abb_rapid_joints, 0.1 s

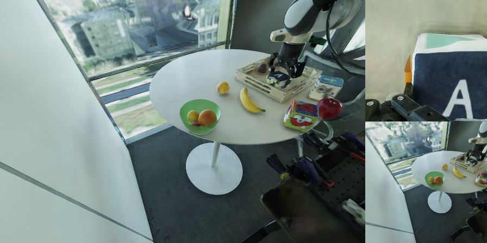R joints 6 16 -17 -130 8 143 -106, 520 -106 63, -2 1 -100, -100 3 2, 88. Camera 153 539 448, 65 -26 -71, -44 -90 -8
MoveAbsJ [6.2,15.5,-17.4,-129.9,8.5,142.8,-105.7], vmax, fine, tool0;
g_MoveTo 88.2;

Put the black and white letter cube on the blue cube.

MoveAbsJ [6.0,16.6,-17.2,-130.1,8.9,145.2,-106.2], vmax, fine, tool0;
